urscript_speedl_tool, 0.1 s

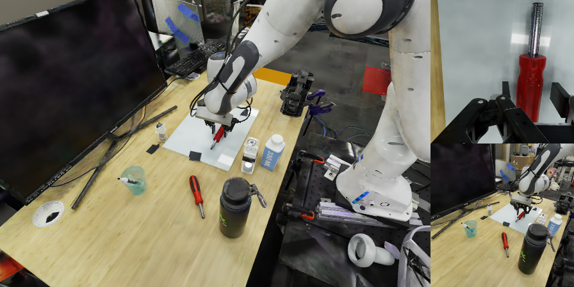R 18 691 680, 0 100 -1, -93 1 37, 50. Camera 717, 0 74 67, 100 0 0

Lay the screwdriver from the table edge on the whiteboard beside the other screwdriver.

speedl(in_tool([-0.007, -0.001, -0.111, 0.00, 0.01, -0.24]), a=5)
rq_move(109)
